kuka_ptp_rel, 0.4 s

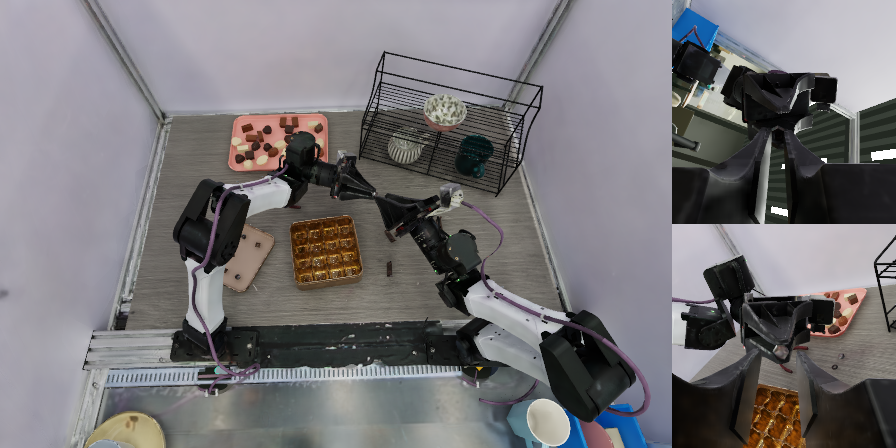R joints 33 61 15 58 1 30, 283 -97 243, 82 53 21, 56 -67 -49, 30. L joints -29 119 73 34 74 -113, 316 -63 221, -22 -97 -5, 53 -17 83, 12. Camera -133 0 939, 45 2 -89, 2 -100 -1

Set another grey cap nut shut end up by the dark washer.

R: PTP_REL {A1 0.66, A2 2.19, A3 0.64, A4 1.67, A5 0.64, A6 -0.16}
R: GRIP(30.3)
L: GRIP(0.0)
